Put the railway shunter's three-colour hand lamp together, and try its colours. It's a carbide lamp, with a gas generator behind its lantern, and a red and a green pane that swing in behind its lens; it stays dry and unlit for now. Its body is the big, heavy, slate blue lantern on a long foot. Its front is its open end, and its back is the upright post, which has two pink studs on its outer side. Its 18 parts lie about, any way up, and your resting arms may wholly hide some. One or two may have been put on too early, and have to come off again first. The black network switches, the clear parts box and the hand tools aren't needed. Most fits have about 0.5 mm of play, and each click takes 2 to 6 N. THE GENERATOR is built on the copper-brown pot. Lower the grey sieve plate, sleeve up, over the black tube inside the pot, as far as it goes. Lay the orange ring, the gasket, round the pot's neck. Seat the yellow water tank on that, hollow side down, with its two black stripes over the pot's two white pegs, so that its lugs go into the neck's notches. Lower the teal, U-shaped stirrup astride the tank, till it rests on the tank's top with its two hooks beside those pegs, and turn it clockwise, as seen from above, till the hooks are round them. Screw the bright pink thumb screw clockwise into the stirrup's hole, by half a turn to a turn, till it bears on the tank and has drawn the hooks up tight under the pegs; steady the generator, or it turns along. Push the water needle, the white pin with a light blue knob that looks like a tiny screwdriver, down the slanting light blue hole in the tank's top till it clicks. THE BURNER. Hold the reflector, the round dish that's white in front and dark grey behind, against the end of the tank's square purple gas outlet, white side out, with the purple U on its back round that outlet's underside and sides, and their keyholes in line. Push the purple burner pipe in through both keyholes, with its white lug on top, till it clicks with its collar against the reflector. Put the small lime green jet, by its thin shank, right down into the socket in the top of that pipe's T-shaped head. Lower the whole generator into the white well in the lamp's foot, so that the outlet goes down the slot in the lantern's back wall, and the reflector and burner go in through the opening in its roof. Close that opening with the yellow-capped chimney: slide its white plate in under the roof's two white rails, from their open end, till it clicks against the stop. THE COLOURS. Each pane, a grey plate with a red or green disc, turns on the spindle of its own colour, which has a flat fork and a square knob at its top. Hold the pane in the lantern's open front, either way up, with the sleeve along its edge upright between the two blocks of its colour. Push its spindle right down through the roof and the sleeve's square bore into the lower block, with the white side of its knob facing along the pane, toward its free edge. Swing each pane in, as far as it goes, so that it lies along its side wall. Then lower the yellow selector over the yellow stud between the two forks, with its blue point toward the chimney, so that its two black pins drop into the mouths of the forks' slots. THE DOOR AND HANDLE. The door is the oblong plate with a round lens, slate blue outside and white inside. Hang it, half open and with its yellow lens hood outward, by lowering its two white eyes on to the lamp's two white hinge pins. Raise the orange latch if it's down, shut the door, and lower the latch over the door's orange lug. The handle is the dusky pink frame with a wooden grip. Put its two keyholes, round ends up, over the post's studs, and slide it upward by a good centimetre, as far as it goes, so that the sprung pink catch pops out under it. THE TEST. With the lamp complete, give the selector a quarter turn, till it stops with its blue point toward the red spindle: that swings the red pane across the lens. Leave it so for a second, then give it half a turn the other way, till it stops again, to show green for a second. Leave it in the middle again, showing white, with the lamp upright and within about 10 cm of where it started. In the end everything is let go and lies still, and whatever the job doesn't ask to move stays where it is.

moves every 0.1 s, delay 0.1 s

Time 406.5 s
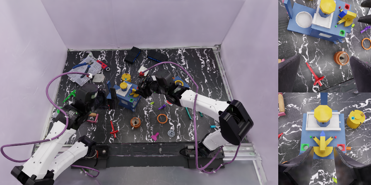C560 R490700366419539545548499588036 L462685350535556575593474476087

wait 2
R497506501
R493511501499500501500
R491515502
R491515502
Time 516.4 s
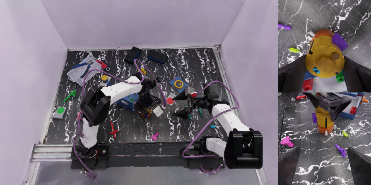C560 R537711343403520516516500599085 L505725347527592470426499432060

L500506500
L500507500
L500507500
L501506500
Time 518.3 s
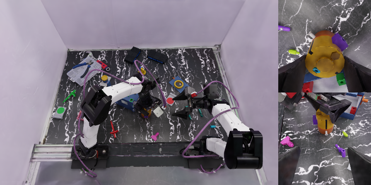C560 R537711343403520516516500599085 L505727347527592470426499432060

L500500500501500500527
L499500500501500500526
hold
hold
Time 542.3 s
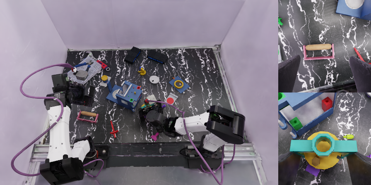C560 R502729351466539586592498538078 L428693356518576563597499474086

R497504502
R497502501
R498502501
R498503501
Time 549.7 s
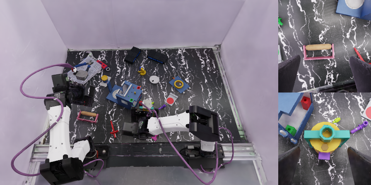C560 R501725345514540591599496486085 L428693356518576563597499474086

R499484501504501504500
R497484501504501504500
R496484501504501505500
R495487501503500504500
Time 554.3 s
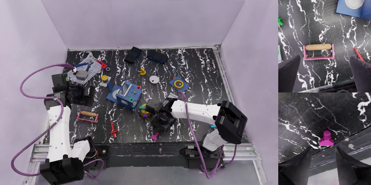C560 R515732319505600502575498433041 L428693356518576563597499474086

R500503492494503503500
R500502493495503502500
R499501495497502502500
R499500497
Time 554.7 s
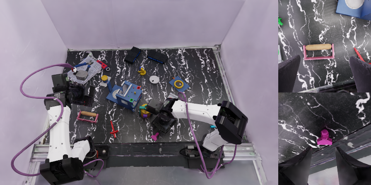C560 R515732317503600498573496432041 L428693356518576563597499474086

hold
hold
hold
hold
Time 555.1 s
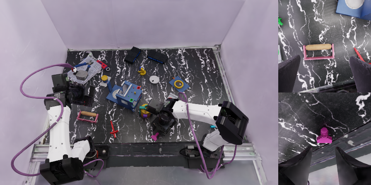C560 R514732317501600497573497431041 L428693356518576563597499474086

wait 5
R501508501
R500514501
R500519501
R499519502
R498518503
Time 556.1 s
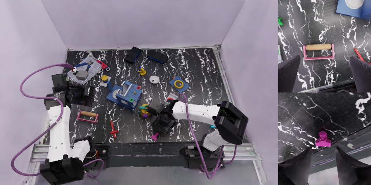C560 R515734316501600497573497431041 L428693356518576563597499474086

R498513503
R498511503
R499511503
R500513502
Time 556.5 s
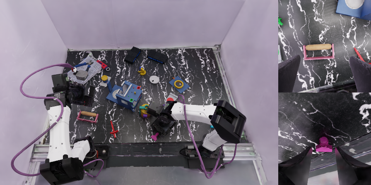C560 R514738317501600497573497431041 L428693356518576563597499474086

R500514501
R500513501
R500509501
R500507501
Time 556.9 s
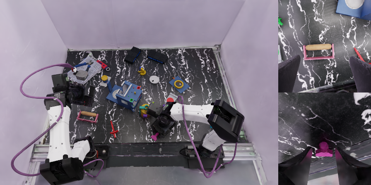C560 R514741317501600497572497431041 L428693356518576563597499474086

R500505501
R501505501
R501505500
R502505500
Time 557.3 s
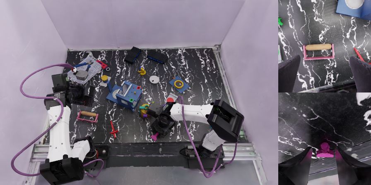C560 R514741317500600497572498431041 L428693356518576563597499474086

R502504500
R501502500
hold
hold
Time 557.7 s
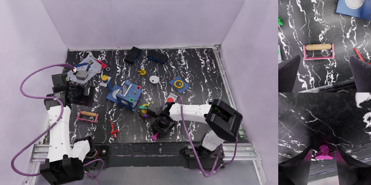C560 R514742317502600497572497431041 L428693356518576563597499474086

hold
R500500500500500500460
R500500500500500500460
R500500500500500500471
R500500500500500500485
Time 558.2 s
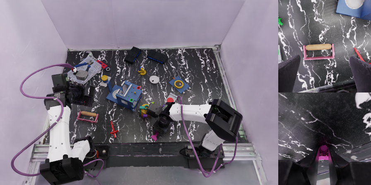C560 R514742317502600497572497431016 L428693356518576563597499474086

R500500500500500500484
R500500500500500500484
R500492500
R500485500
R499477500
R497470501
R495472502
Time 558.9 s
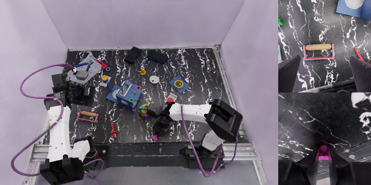C560 R515742317503600496572495431016 L428693356518576563597499474086

R496479502
R499487500
R499490500
R497490501
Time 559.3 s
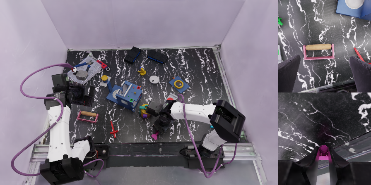C560 R515737317503600497572496431016 L428693356518576563597499474086

R497490502
R496490502
R496492502
R498496501
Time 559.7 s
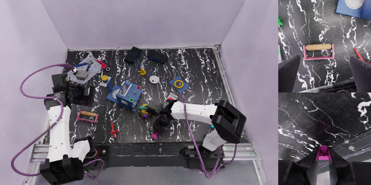C560 R514736317502600497572497431016 L428693356518576563597499474086

hold
hold
hold
hold
R498494501499501501490 L506491503501503499474
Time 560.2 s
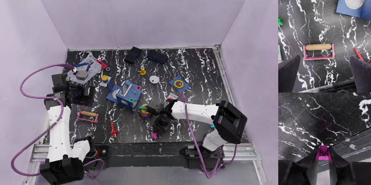C560 R514735317501600498572497431016 L428693356518576563597499474086

R497488502498501501490 L511483506501506499474
R491477507493504505490 L525479512504512498481
R486468511488507509490 L535477516506517496500
R487473508487507509490 L533484512505516496500
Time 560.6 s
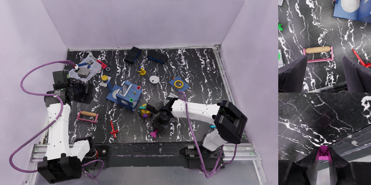C560 R512730320499600497570498429016 L432690358522575563595499468061

R487476506484506510490 L535487513506516495500
R487480503482505510490 L539486516508517495500
R488485502483504509490 L535487515509516495500
R487484508484505512490 L539487514509517494500
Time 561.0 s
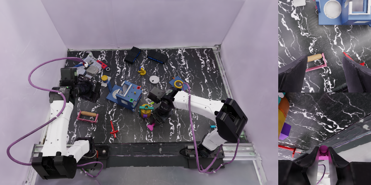C560 R508721326488599488563498422016 L443689360535573559588497452061

R486483509484504514490 L540488514509517494500
R486484508485504513490 L537490512508516495500
R485482513486504515490 L542493509508517494500
R485481514486504516490 L543494507508517494500
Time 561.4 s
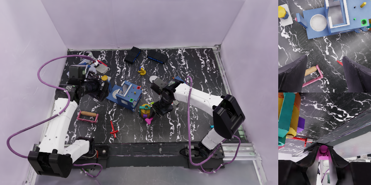C560 R505716332477595479557496418016 L454687362547567557579497438061

R487483513487504515490 L540496506507516494500
R488482518487505517490 L543500502506517494500
R488482518487505518490 L544503501505517494500
R489483518488504518490 L542503499505516494500
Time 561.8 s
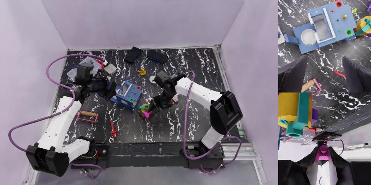C560 R503710339464589473551495414016 L466685362559562552567498426061

R490482521489505519490 L545503496505517493500
R491482522490504520490 L544503495505517493500
R491482523491504520490 L544503494504516493500
R493484524492504520490 L544504492504516493500
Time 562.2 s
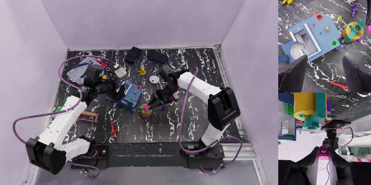C560 R503705347450581470544494411016 L479687360570557543554499416061

R494486522493504519490 L540505493504514493500
R495488520495503518490 L536505492503512494500
R495489518496503517490 L531503494502510494500
R494489516497502516490 L526502495502508495500
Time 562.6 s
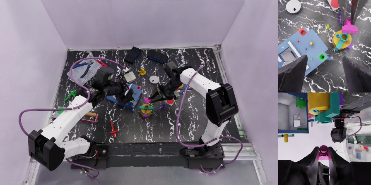C560 R504703353441574469540493408016 L489688357577553535542499409061

R494493513498501514490 L522503496501505495500
R494496511499500513490 L518504497500504496500
R495498509499500512490 L515505498500503497500
R495499508499500511490 L513505499499502498500
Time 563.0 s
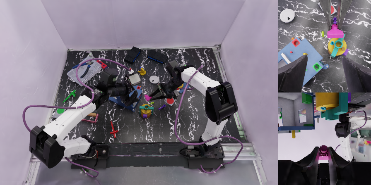C560 R504701358434569469537494407016 L496689355581550531535500406061

R496501507499500510490 L512506499499502498500
R497503506498500510490 L512506498
R497504505498500509490 L510506499
R498503503498500508490 L508505499
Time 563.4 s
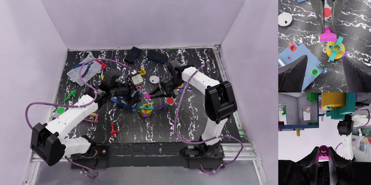C560 R504701360431567471536496407016 L499690354582549529533500406061

R497503500497499507490 L504504501
R497503498497499507490 L502504502
R498503498497499507490 L501504502
R498503498497499507490 L501504502
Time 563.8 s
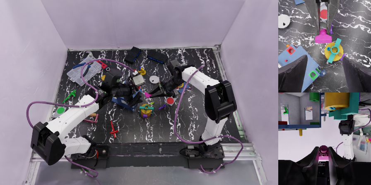C560 R504701361430566472535497406016 L500690354583549528532500405061

R498502498497499506490 L501505502
R498500499498499504490 L501504501
R498498499 L500503501
R499498499
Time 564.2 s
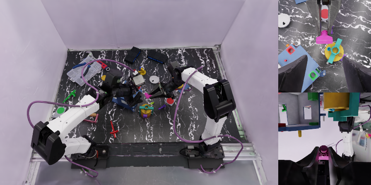C560 R504702361427562469536496407016 L500691354583549528533499406061

hold
hold
hold
hold
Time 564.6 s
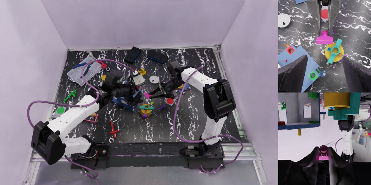C560 R503701361427561469536497407016 L500691355583549529534499406061

L504503501
L509506503
L513509505
L515510506500499500500
L510506505
L509503505
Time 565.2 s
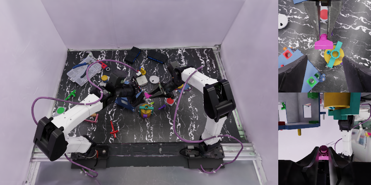C560 R503701361427561469536497407016 L504694355582550528533498406061

L508501506
L509502506
L507502504
L507501504
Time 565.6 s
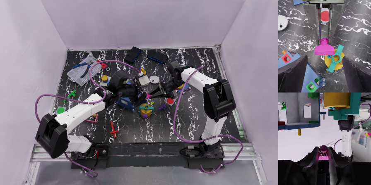C560 R503701361427561469536497407016 L506696357582550529534498406061

L507500504
L509501504
L509501504
L506499503
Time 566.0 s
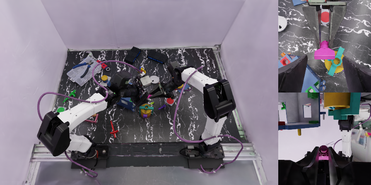C560 R503701361427561469536497407016 L508697357582550529534498406061

L504496503
L502495503
L502495502
L502495502
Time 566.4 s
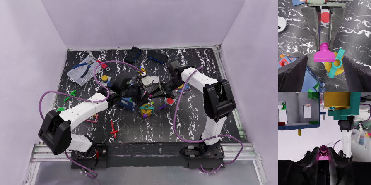C560 R504702361427561469536497407016 L509698357582550529534498406061

L502495501
L502496501
L501496501
L501496501
L501496502
L501496501
L501496501
L501496501
L501496501
L501496501
L500497501
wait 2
